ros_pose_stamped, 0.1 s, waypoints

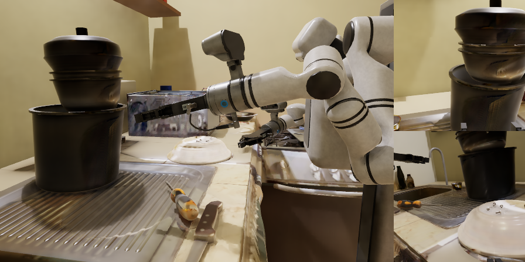R 271 -112 25, 61 76 -21, 76 -64 -11, 5. L 430 327 182, 94 -25 -25, -25 -97 1, 62. Camera 213 907 262, 20 -96 -18, -98 -20 -1
right_pose: {position: {x: 0.2707, y: -0.1116, z: 0.0255}, orientation: {x: -0.719, y: -0.298, z: -0.551, w: 0.302}}
right_gripper: {position: 0.0049}
left_pose: {position: {x: 0.4296, y: 0.3270, z: 0.1820}, orientation: {x: 0.783, y: -0.098, z: 0.609, w: 0.083}}
left_gripper: {position: 0.0620}

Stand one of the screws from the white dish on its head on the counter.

right_pose: {position: {x: 0.2712, y: -0.1112, z: 0.0181}, orientation: {x: -0.680, y: -0.304, z: -0.609, w: 0.272}}
right_gripper: {position: 0.0011}
